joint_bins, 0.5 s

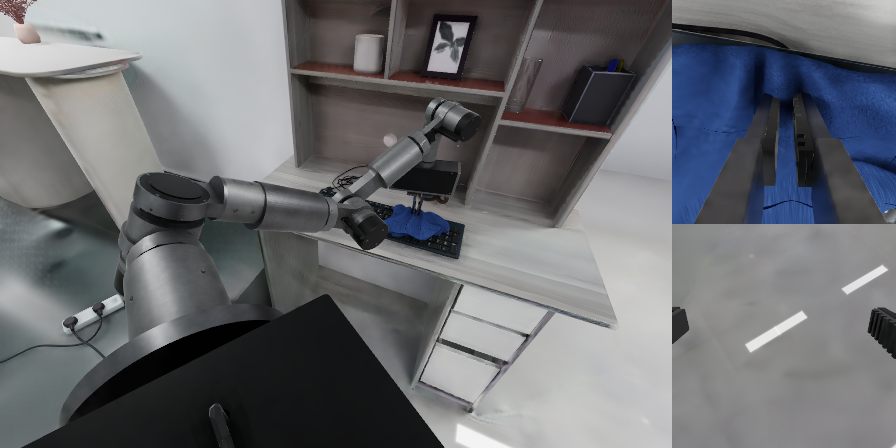R joints 113 -78 -85 -77 15 52 -8, 662 -402 -149, 76 -2 -65, -2 -100 1, 92. L joints -150 -86 96 -59 -2 111 -44, 673 485 44, 15 10 -98, 68 -74 2, 7. Torso joints 400. Base. Head 57 39. Camera 115 49 540, 43 65 -63, 84 -54 1

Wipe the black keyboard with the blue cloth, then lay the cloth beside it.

128 128 128 128 128 128 128 255 122 121 132 143 129 120 120 7 128 128 128 128 128 128
